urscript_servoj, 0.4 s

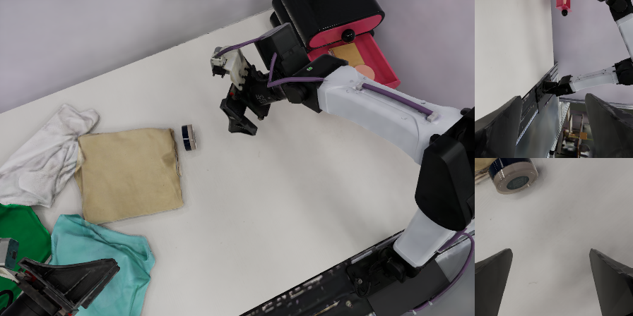R joints 11 109 82 -25 -28 -23, 440 -138 106, 42 59 -69, 73 -67 -12, 83. L joints 14 61 40 -25 70 -35, 236 193 213, 46 -85 -25, -2 -29 96, 63. Camera 145 7 751, 29 -14 -95, -44 -90 0
servoj([0.2006, 1.9100, 1.4282, -0.4309, -0.4924, -0.3932]) # right
rq_move(4) # right
servoj([0.2527, 1.0663, 0.6911, -0.4398, 1.2139, -0.6192]) # left
rq_move(64) # left

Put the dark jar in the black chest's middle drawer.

servoj([0.3557, 2.1545, 1.6801, -0.3731, -0.7087, -0.6261]) # right
rq_move(1) # right
rq_move(63) # left
